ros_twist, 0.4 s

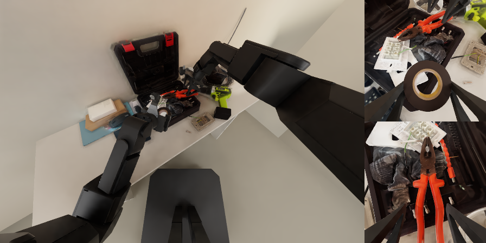R 659 0 84, -14 53 -83, 97 24 -2, 66. L 471 116 106, 69 -29 -67, -38 -92 0, 71. Base. Camera 216 25 502, 50 0 -87, 0 -100 0

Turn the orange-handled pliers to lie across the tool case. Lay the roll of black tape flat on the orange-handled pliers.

right_twist: {linear: {x: -0.006, y: -0.097, z: 0.085}, angular: {x: 0.09, y: -0.01, z: -0.39}}
right_gripper: {position: 0.081}
left_twist: {linear: {x: 0.108, y: -0.036, z: 0.017}, angular: {x: 0.06, y: 0.08, z: -0.01}}
left_gripper: {position: 0.030}
cmd_vel: {linear: {x: 0.000, y: 0.000}, angular: {z: 0.000}}
